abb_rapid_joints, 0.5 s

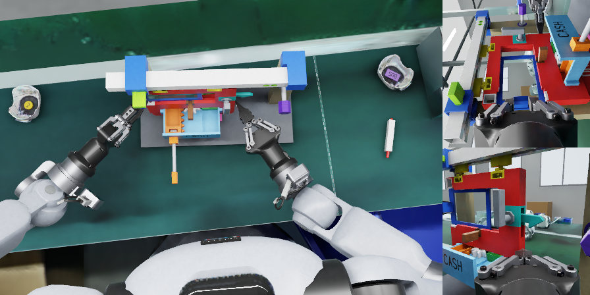R joints -77 43 -11 116 23 13 18, 408 -71 134, 88 46 -9, 46 -89 3, 0. L joints 13 -13 73 -109 36 0 -47, 415 134 200, 64 -77 0, 0 0 -100, 24. Camera 120 -3 1273, 17 -2 -99, -11 -99 0
T_ROB_R: MoveAbsJ [-77.3,43.0,-10.6,116.4,22.8,13.1,17.8], vmax, fine, tool0;
T_ROB_R: g_MoveTo 0.0;
T_ROB_L: MoveAbsJ [13.2,-12.7,72.7,-109.2,36.1,0.3,-47.3], vmax, fine, tool0;
T_ROB_L: g_MoveTo 23.9;

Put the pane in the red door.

T_ROB_L: MoveAbsJ [13.4,-14.3,72.7,-110.6,35.9,2.8,-45.7], vmax, fine, tool0;
T_ROB_L: g_MoveTo 0.0;
